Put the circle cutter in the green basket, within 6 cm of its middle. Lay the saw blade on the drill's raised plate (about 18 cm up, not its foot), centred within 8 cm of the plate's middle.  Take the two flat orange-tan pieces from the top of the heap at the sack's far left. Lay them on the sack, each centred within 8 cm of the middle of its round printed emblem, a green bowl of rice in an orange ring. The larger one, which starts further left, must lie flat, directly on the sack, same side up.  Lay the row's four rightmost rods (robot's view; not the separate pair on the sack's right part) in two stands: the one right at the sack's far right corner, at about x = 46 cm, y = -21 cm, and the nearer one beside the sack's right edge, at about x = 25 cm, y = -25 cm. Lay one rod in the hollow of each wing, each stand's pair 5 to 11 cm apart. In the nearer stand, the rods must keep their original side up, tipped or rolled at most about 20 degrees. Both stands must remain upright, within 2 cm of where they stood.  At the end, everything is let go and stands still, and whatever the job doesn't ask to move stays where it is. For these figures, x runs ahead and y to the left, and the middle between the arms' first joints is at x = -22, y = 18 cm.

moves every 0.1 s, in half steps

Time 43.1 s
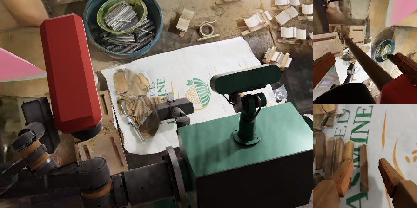C569 R515872395484581556597501525030e603812347 L425759340494588548475452584072e376741275

R504528501500492498500
R504520499
R502518500
R500524500e500504484
R500516500e500506482
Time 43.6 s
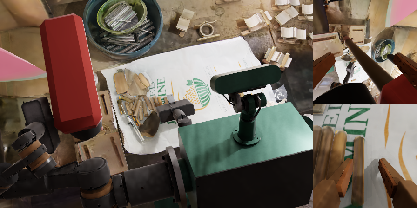C569 R516878396484581557596500528030e605813346 L425759340494588548475452584072e376741275

R501506496
hold
R500500500500498500478
R498500500500498500478
R500500500500500500486
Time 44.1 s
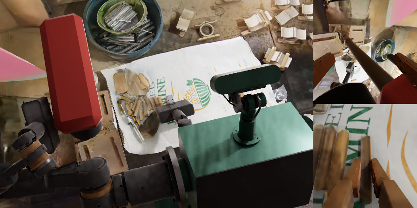C569 R515878395483581556596500529010e605813345 L425759340494588548475452584072e376741275

hold
hold
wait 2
R506456501
R513412505
R532404514
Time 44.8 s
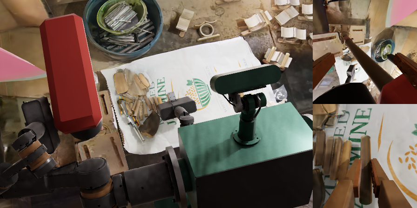C569 R518867395483581556596500529010e607814347 L425759340494588548475452584072e376741275

R552414523
R535454517e526516504
R509490506e506508491
hold
hold
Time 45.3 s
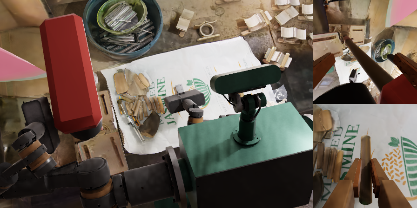C569 R524859399484581556596500528010e612817349 L425759340494588548475452584072e376741275

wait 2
R506504508e505502503
R527514533497498497500e519506515
R553528568492496492500e534512531
R580534604490498491500e549514545
R604532630491498494500e565514555
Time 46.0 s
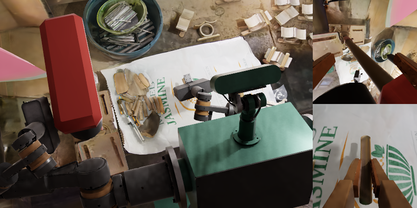C569 R537865415486585550595497532010e620819356 L425759340494588548475452584072e376741275

R626524652491496496500e578512562
R645510667494498499500e585508564
R658488674500500502500e590502563
R666468672503500505500e590496561
R668448664508498508500e590492555
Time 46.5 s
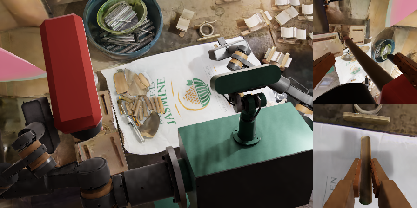C569 R576863458483586548593499536010e642821371 L425759340494588548475452584072e376741275

R663434650512500509500e585488547
R654428630515502508500e575484541
R631430604515502506500e560486531
R603442576513502505500e546488521
R561462544507502504500e528492513
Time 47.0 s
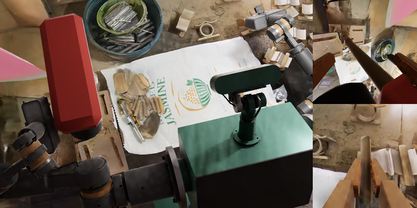C569 R609847486478579557593500536010e658818380 L425759340494588548475452584072e376741275

R523484516e511496505
R503496503
hold
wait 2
R500512500
R500524500
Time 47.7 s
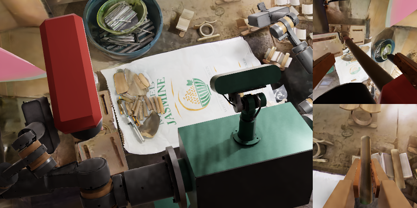C569 R610847487478578558593500535010e660817380 L425759340494588548475452584072e376741275

R500530498e531496501
R500530498e538492505
R506530499
R502528500
R502528500500502500500e520496501
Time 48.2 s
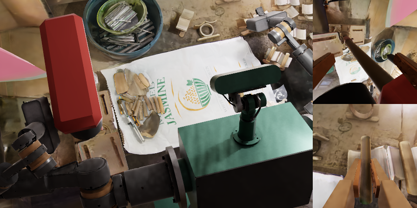C569 R610855487477578558593501535010e664817380 L425759340494588548475452584072e376741275

R500522498e525492506
R504510499500500498508
R502500500500500500508
hold
hold
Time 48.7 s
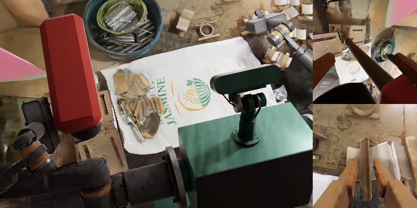C569 R610857487478578558594500535017e667816381 L425759340494588548475452584072e376741275

hold
hold
R496466499
R492430498
R468424496502500500540
R447436491502500500540
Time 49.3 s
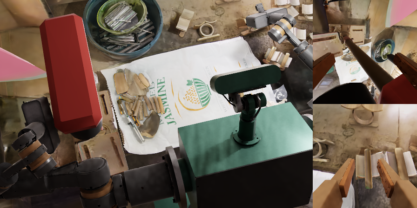C569 R606845486479578558594500534032e666814384 L425759340494588548475452584072e376741275

R463466493500500500540
R488488499500500500534e502492509
R500498500500500500523e509496504
R502500500500500500511
hold
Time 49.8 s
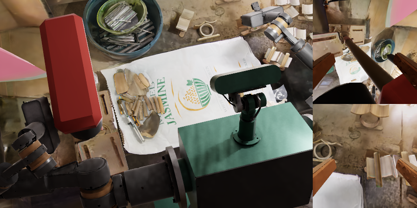C569 R603842485478578558594500535072e664812386 L425759340494588548475452584072e376741276

hold
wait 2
L495498505502498500500e500504502
L480496516506492501500e501518506
L459492527514484501500e499536512
L439490533518476500500e501556513
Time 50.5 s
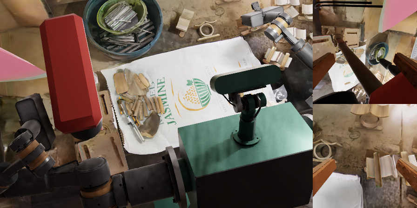C569 R603842485478578558594500535072e664812386 L420758343490585552471447580072e376745277

L419492530521466499500e505570512
L401496519523458497500e511584507
L385506499524448495500e517594498
L375520472520440493500e524598485
L372534440516434492500e531598473
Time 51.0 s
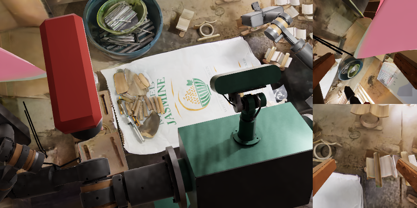C569 R603842485478578558594500535072e664812386 L388758343462572558438434542072e380769276

L377544411514428491500e536594461
L390552383511426490500e540586452
L411554365507430489500e544574447
L434552363504436491500e542560446
L456544374502444492500e538546452
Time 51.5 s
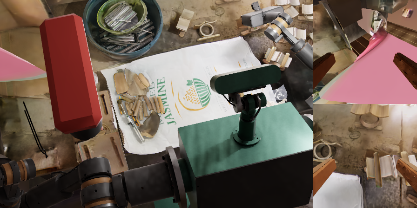C569 R603842485478578558594500535072e664812386 L363770310438572531423437489072e390788264

L474532401499458494500e528530461
L487518441500476498500e518516476
L497508479500492500500e509508490
L499502496
hold
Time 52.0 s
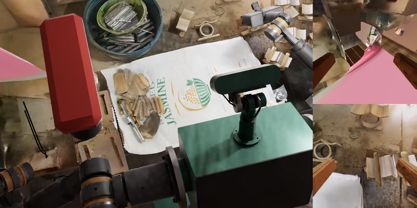C569 R603842485478578558594500535072e664812386 L361773300435573521424439477072e394793259

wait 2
L502508500497500497500e502502499
L506530499487506495500e508510492
L515560499476514490500e519520482
L523592497465520483500e530528470
L535618490454526477500e538532462
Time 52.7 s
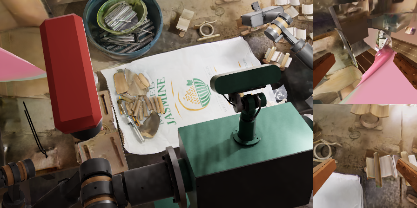C569 R603842485478578558594500535072e664812386 L365788299444582512417444499072e399797255

L552638480448532469500e548536454
L572654466445538464500e559538444
L593664448444544458500e572536433
L616666429444548450500e579530427
L638660412448548444500e587524422
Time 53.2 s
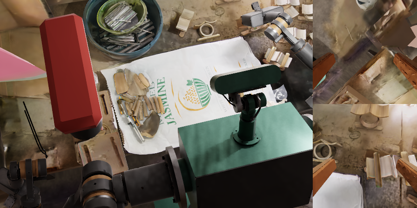C569 R603842485478578558594500535072e664812386 L385825289474595485414484549072e414805241

L660646399453548439500e596514418
L679624387458548434500e600504417
L693598380465544430500e606494419
L702572380474540428500e609484421
L702544388482534430500e608474427
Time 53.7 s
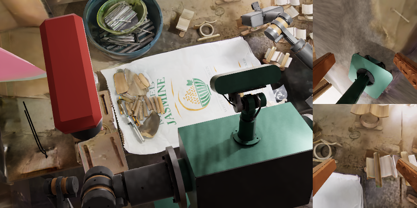C569 R603842485478578558594500535072e664812386 L437856258522585453460552576072e442805219

L699518398487526433500e604466437
L686496413492520438500e596462445
L668482427495516443500e587462455
L643476444499510452500e576464465
L614474462501506463500e562466474
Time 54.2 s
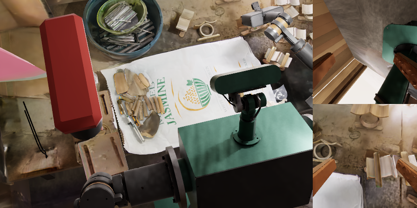C569 R603842485478578558594500535072e664812386 L480854239552564444504564576072e465796207

L582476475500502473500e545474482
L546484486502500484500e527484490
L516494494501500494500e510492494
L503498497
hold
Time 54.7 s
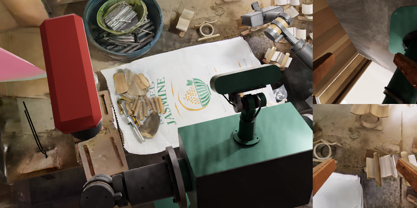C569 R603842485478578558594500535072e664812386 L489851236558559444511563577072e470793205

hold
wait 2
L504504507502502499500e503508505
L516512528507502498500e513524515
L531524559515502495500e527544531
L546530589527504492500e542560547
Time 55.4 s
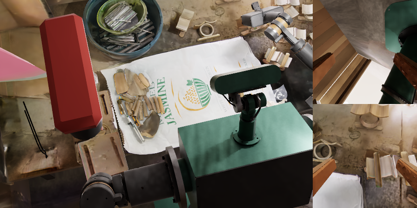C569 R603842485478578558594500535072e664812386 L494855245558562448514556582072e475799210

L558530619535506492500e552572564
L566524643541508491500e560580582
L573512668546508490500e566582602
L573496684551508492500e568578617
L571476694555508493500e569566626
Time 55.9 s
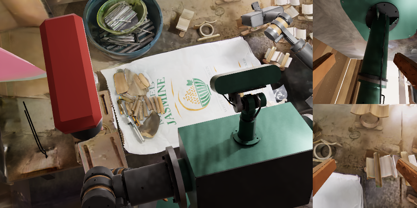C569 R603842485478578558594500535072e664812386 L511858286560575472523518596072e490818234

L567454693557508495500e567554633
L561434683556508497500e563538632
L555420665552506496500e556524627
L544416642548504497500e549512613
L533420613540502497500e539502594
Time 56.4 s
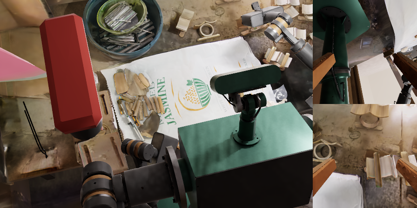C569 R603842485478578558594500535072e664812386 L525840328561579505529472592072e505826264

L524434580530502497500e528498571
L514460546519502498500e517498541
L506484518506500499500e506498516
L501498502
hold
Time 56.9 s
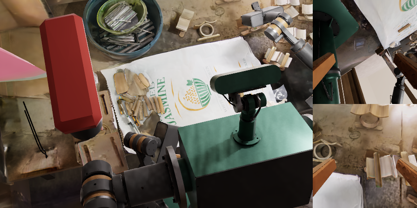C569 R603842485478578558594500535072e664812386 L527833337561578513529462588072e508826273

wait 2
L497506503501500504500e498502500
L489522512501498513500e493504494
L477544519503496523500e486506488
L460564528506498536500e478508482
L445580530507500547500e472510481
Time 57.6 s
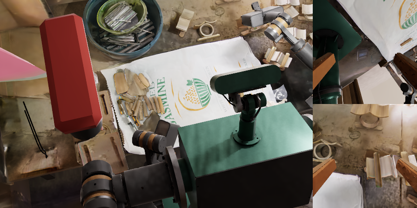C569 R603842485478578558594500535072e664812386 L522841341547587517534465587072e506827271

L430586533509502558500e466512477
L416584533511508564500e464512477
L405574535514516569500e462510477
L401562536515522576500e461510474
L407546535513528575500e461510476
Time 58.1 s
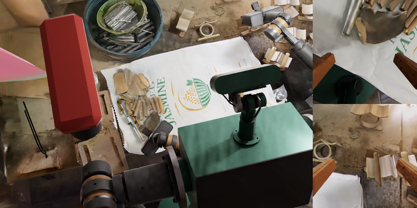C569 R603842485478578558594500535072e664812386 L497862353485594530562486577072e495830264

L420528534511534573500e461508476
L434516534511536566500e462506477
L454508530508536560500e466504479
L470502524504532550500e473504483
L483500519503524538500e480502489
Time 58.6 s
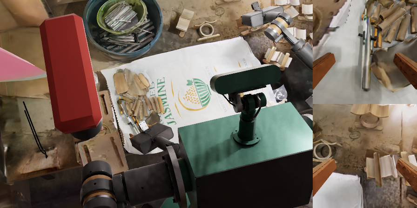C569 R603842485478578558594500535072e664812386 L483865361450572548581521554072e487831259

L491500510501514521500e487502493
L498502501501506506500e493500496
hold
hold
hold
hold
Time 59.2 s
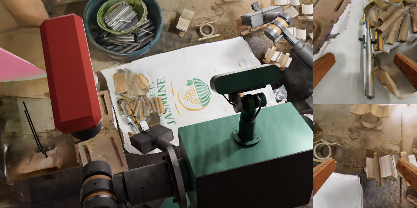C569 R603842485478578558594500535072e664812386 L482865362448569551582526550072e486832258

L500504500500500500460
L498508500500500500460
L498510500500500500462
L498510500500498500474e527488484
L499510498500498500485e533486481
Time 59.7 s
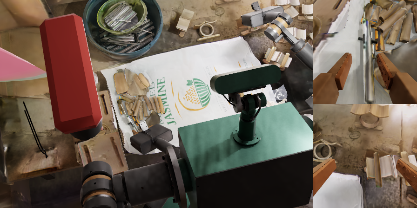C569 R603842485478578558594500535072e664812386 L482867362447568551582525551029e487831257

L499512494498498500495
L499510498
L498510500
L498516500e513494491
L500522500e514492491
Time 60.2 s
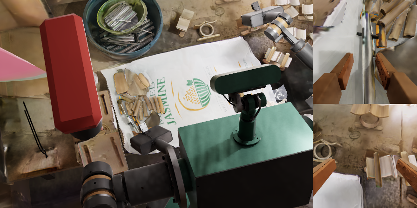C569 R603842485478578558594500535072e664812386 L482871362447568550582526551026e490829255

L501524496
L500524500
L500514500
hold
L500500500500500500481
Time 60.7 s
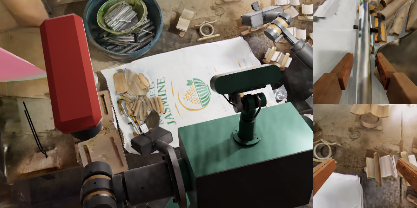C569 R603842485478578558594500535072e664812386 L482874362447568550582525552026e490829255

L500500500500500500481e509496498
L500500500500500500489
L500500498500500500493
L500500500500500500493
L500500500500500500493
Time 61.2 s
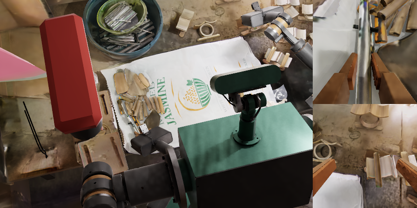C569 R603842485478578558594500535072e664812386 L482874362447568550582525552015e491829254

L500466500
L501432502
L512424509
L517426514
L512458511e539486507
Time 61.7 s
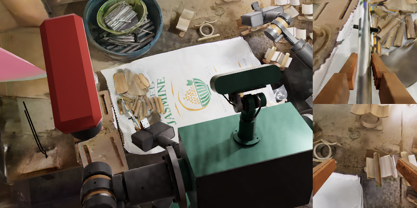C569 R603842485478578558594500535072e664812386 L484859363447568550582526551015e497827256

L505488505e523490497
hold
hold
hold
L497500512e502502509
L491498547503506505490e503508532
